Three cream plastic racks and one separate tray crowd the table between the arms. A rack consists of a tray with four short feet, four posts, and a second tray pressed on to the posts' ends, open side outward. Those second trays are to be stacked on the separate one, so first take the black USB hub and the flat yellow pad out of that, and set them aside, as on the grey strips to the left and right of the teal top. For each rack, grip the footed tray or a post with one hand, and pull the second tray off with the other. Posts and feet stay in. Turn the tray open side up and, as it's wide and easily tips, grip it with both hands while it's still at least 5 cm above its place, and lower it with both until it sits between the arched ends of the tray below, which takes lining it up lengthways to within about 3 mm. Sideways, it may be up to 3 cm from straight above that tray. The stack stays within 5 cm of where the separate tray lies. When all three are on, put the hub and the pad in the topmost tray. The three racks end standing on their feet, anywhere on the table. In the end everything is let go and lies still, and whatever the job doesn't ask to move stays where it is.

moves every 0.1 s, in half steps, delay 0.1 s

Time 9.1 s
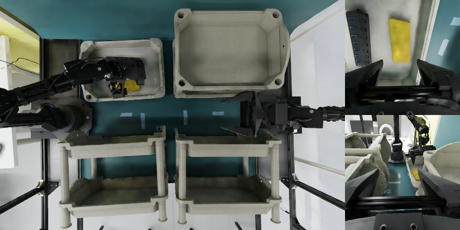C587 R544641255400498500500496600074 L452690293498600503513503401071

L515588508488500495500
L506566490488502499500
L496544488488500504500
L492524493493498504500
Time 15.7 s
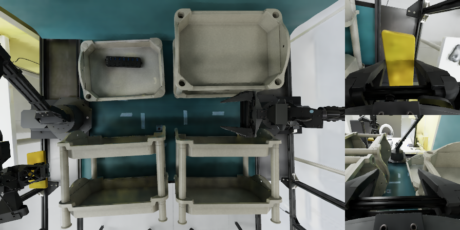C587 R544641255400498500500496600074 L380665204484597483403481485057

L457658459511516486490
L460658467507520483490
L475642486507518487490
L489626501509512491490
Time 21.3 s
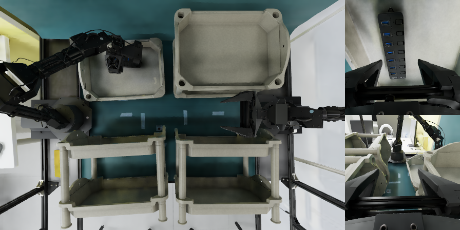C587 R544641255400498500500496600074 L446703319497600500493500400073

L513494516502496495500
L510486515503498494500
L510486515503498494500
L508484516503498494500
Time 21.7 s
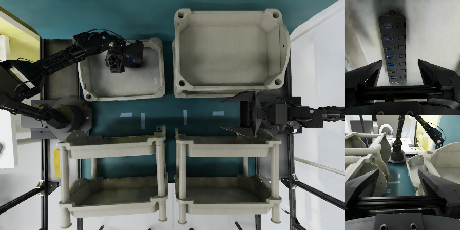C587 R544641255400498500500496600074 L447705320498600499495499400073

L507484514504498495500
L506486512
L504490507
L503490505
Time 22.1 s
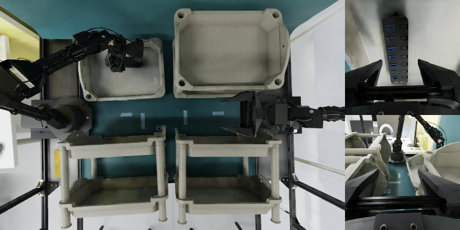C587 R544641255400498500500496600074 L448704321499600500495500400073

L500492504
L501494502
hold
hold
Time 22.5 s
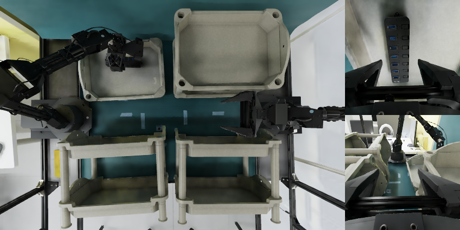C587 R544641255400498500500496600074 L448703321500600500496500400073

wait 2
L507496501
L515494503
L524508503497498499500
L530524502
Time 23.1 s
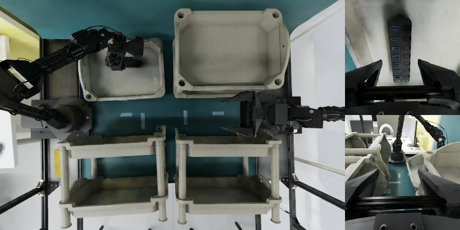C587 R544641255400498500500496600074 L449702322501600501496501400073

L524540499498500501500
L516542496
L506544495
L500546491
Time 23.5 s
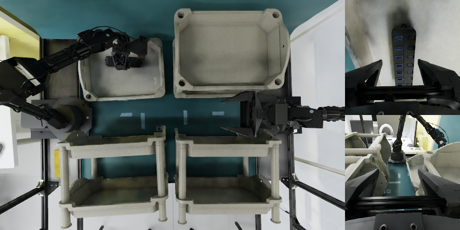C587 R544641255400498500500496600074 L453705324502600502497502400073

L494542485494502505500
L491538482492502506500
L489528483494500505500
L492522484496502505500
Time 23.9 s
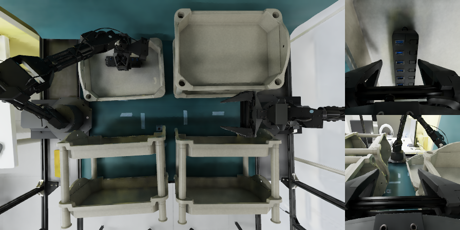C587 R544641255400498500500496600074 L453709324502600502497502400073

L492520484496502505500
L493518486496502505500
L494518485494502505500
L494516485496502505500
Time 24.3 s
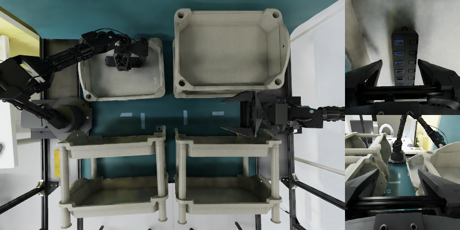C587 R544641255400498500500496600074 L453710324502600502497502400073

L495514487
L498510492
L498504496
hold
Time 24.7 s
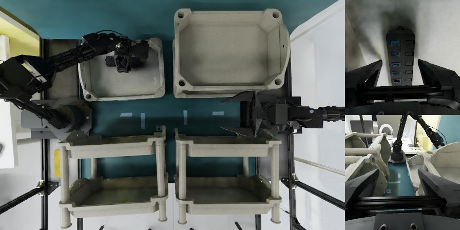C587 R544641255400498500500496600074 L453712322500600500497500400073

hold
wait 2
L500500500500500500460
L499500498498500501460
L500500500500500500460
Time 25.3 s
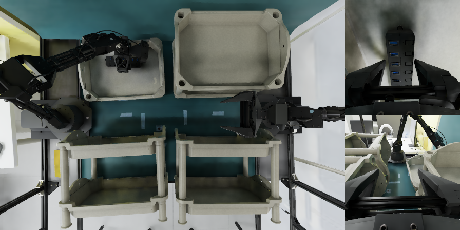C587 R544641255400498500500496600074 L452712322500600500497500400059

L500500500500500500460
L501500502500500500460
L501500502499500498460
hold
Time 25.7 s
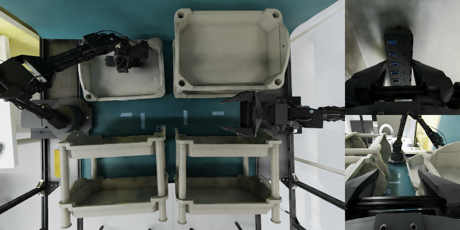C587 R544641255400498500500496600074 L452712322500600500497500400046

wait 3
L502494499
L502486499
L498460496498500501490
L496436497496500502490
L475398504498488501490
L454374510501480502490
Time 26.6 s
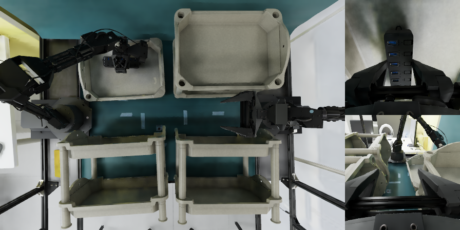C587 R544641255400498500500496600074 L450707320496600496497496400046

L418364515506464499490
L395362518512452496490
L370378513514440493490
L352398506516434492490
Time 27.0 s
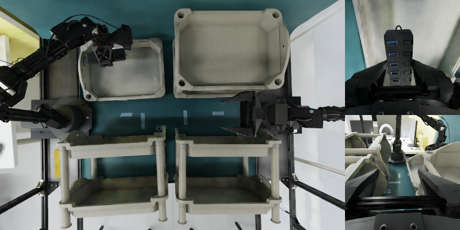C587 R544641255400498500500496600074 L436685321497600498519498402046

L340432500519424493490
L334458493519418493490
L333494487517412494490
L334520484514406493490
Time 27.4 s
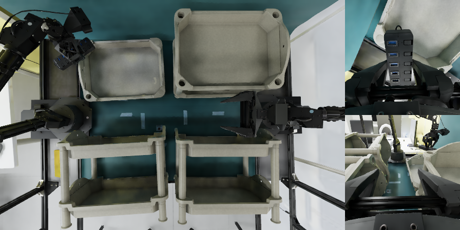C587 R544641255400498500500496600074 L409675320500600507561506421046

L344554482509406495490
L355580481503406496490
L375606481495412496490
L390622483492418493490
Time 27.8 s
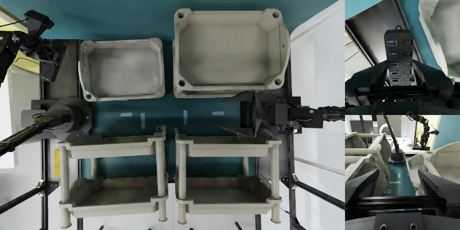C587 R544641255400498500500496600074 L382684316497599511595506468046

L429626485492444493490
L461622486493468495490
L490596485491488496490
L498572483489494497490
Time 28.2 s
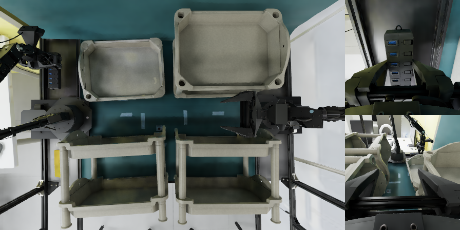C587 R544641255400498500500496600074 L371705313498600505600502499046

L498546483490496498490
L498526488493496499490
L497514490497496499528
L497508495497498499528
